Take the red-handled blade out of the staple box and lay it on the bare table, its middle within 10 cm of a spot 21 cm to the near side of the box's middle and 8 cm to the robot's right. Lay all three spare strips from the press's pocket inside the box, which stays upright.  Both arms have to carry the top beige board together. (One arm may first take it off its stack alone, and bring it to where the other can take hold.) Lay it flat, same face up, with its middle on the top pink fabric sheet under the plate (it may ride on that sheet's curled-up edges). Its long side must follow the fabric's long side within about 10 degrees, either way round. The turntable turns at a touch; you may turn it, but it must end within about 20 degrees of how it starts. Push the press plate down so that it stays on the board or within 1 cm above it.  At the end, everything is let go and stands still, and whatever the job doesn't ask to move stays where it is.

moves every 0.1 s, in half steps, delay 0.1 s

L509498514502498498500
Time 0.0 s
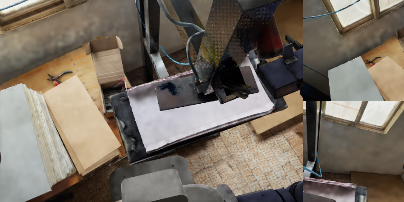C572 R585652342481536591590470530082e654678317 L385656283480539590595532507083e327666245

L519500528504498499500
L536498554509498498500e504480499
L550496575511496494500e513472507
L557498593516492493500
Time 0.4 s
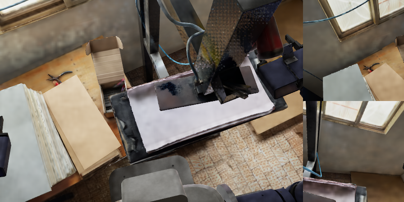C572 R585652342481536591590470531082e654678317 L389655290479536591595530510083e328664246

L569500605516494493500
L574506611515498495500
L572510610516498493500
L572518610516500493500e549510553
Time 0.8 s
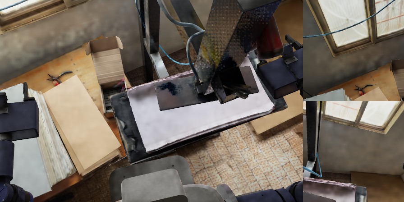C572 R585652342481536591590470531082e654678317 L404654315475524594596521520083e340661260

L572522610515502495500e546518548
L568534607513508495500
L567544605513514495500
L558564597513520496500
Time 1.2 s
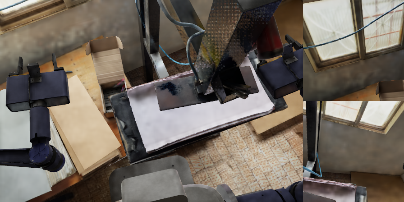C572 R585652342481536591590470531082e654678317 L419660340479513597597514519083e348667269

L555582591510528500500
L536606564505540503500
L520622543503548505500
L503634525499550506500
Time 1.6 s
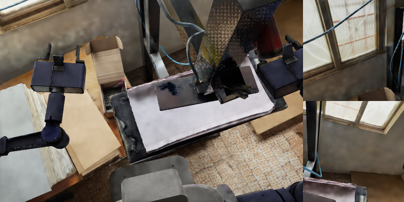C572 R585652342481536591590470531082e654678317 L430678357505505600599515494083e342682264

L498638512495552507500
L498640508482548507500
L504636509475542505500
L513624509461534502500
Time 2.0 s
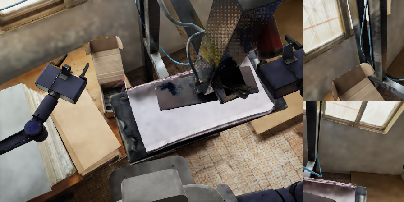C572 R585652342481536591590470531082e654678317 L431709361541515590589517457083e329693248

L518618510449526502500
L522582511447514502500
L523564509444504503500
L527548509444498505500
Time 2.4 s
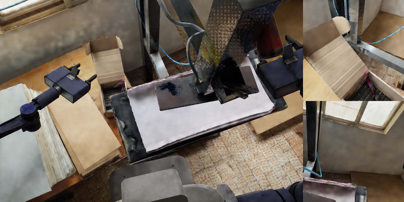C572 R585652342481536591590470531082e654678317 L434735363553548570581497441083e337673256

L529542508444496507500
L533548507445496511500
L535556507446496516500
L543564498451496519500e785468555
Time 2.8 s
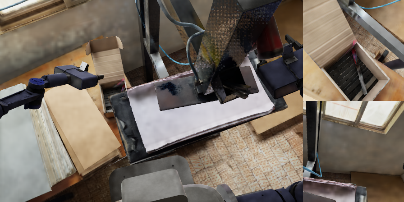C572 R585652342481536591590470531082e654678317 L439747365546577544584476452083e377635273

L540576496455496524500e732538542
L540572492463496523500
L533568488473498521500
L525552487483500515500
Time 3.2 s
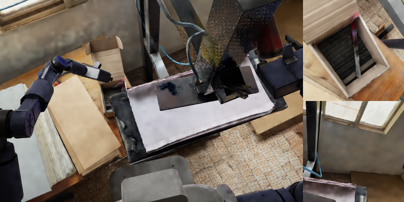C572 R585652342481536591590470531082e654678317 L446760366531593520591478465083e422638282

L518538489489500512500
L512522490493500505500
L510508492
L505504493
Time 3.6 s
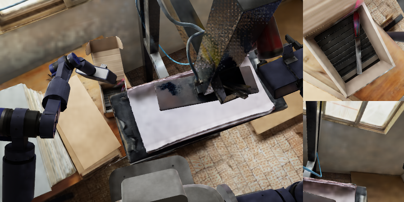C572 R585652342481536591590470531082e654678317 L449766365524596514593482467083e431646283

L505504495
L505504495
L505506493
L503502495
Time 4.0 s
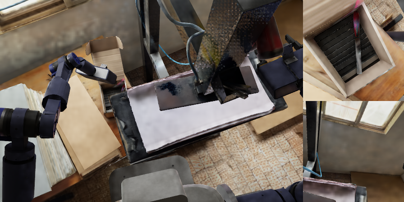C572 R585652342481536591590470531082e654678317 L449766365524596514593482467083e431646283

hold
hold
hold
L504516499500500500460
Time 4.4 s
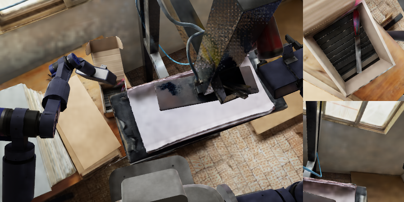C572 R585652342481536591590470531082e654678317 L449767365524596514593482467083e431646283

L509532498500498500460
L517560495500496500460
L524582493500496500475
L529592489500496500489
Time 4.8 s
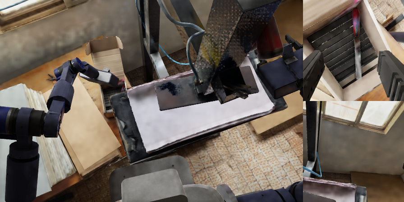C572 R585652342481536591590470531082e654678317 L451776364524596514593482468035e432652285

L529596489500496500495
L524586491
L522574494498496500500
L517560497
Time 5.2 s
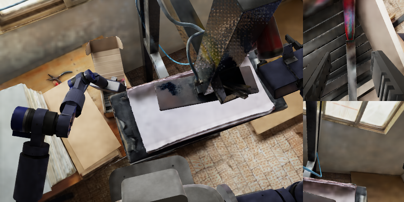C572 R585652342481536591590470531082e654678317 L457795363524596515594481470029e434665288

L513548498e490540508
L510544502e488540508
L509544504
L510536502
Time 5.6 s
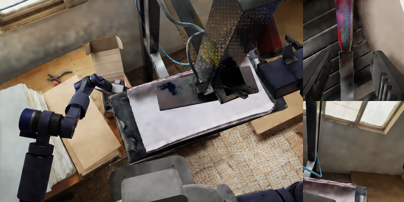C572 R585652342481536591590470531082e654678317 L460805364524596515594481472028e434675289

L508530502
L504516501500500502472
L502506498500500502472
L502502498500500500486
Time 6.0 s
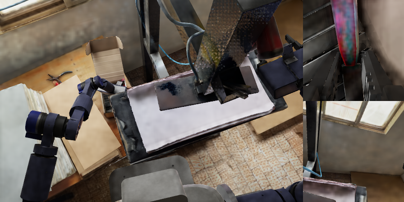C572 R585652342481536591590470531082e654678317 L461810364523596515594482472013e435681289

L500500500500500500489
L500500500500500500489
L500500500500500500489
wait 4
L496482497499506496490
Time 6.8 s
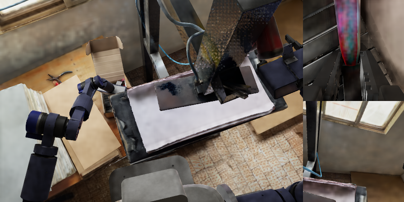C572 R585652342481536591590470531082e654678317 L461810364522596515594482472012e434680289

L493464495496510491490
L487436493491516484490
L484416491488522479490
L484416489489522473490
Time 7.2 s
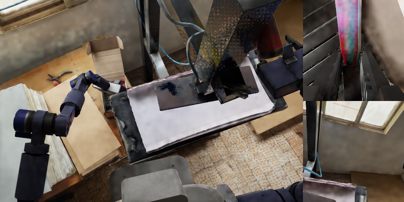C572 R585652342481536591590470531082e654678317 L459800362532594507589472463012e427675291

L486420487490522469490
L488436487491518464490
L493452484494516458490
L499478484497510453490
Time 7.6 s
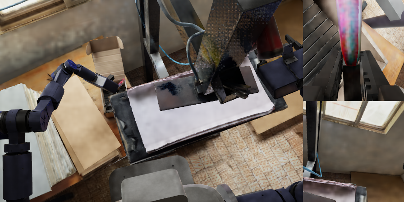C572 R585652342481536591590470531082e654678317 L457784359555583493571449452012e410674292

L503496484500504451490e413580495
L514514470505502452490
L525522458512502451490
L544524433523506466490
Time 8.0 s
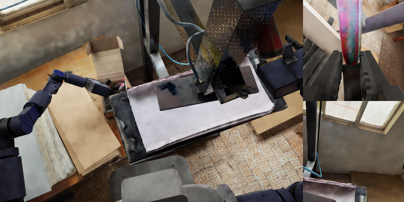C572 R585652342481536591590470531082e654678317 L460784354581558492545429445012e393686291

L560526412532508482490
L565516407537508497490
L564520405541506510490e433474480
L561532410537508520490e447494481
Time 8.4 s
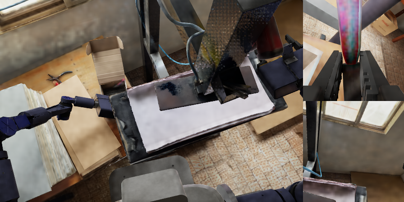C572 R585652342481536591590470531082e654678317 L473790334586551500533443425012e381686289

L558546414533510527490
L540556434521508529490
L526562450509506526490
L518556469505508524490
